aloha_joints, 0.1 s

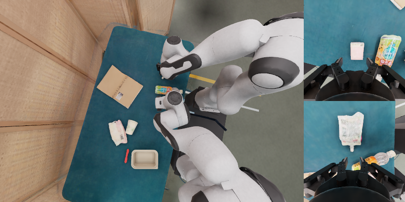R joints 9 -5 -23 -161 22 151 28, 348 -310 97, -1 22 -97, -96 28 7, 38. L joints -48 6 -5 -148 0 154 -119, 258 -106 89, -2 1 -100, 35 -94 -1, 72. Camera 338 14 1021, 4 -13 -99, -95 -31 0
[-0.843, 0.111, -0.095, -2.590, -0.005, 2.684, -2.072, 0.85, 0.153, -0.091, -0.399, -2.814, 0.391, 2.636, 0.480, 0.44]

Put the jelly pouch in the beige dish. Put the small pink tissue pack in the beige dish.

[-0.856, 0.161, -0.089, -2.574, 0.035, 2.736, -2.116, 0.85, 0.170, -0.034, -0.397, -2.813, 0.453, 2.694, 0.425, 0.45]
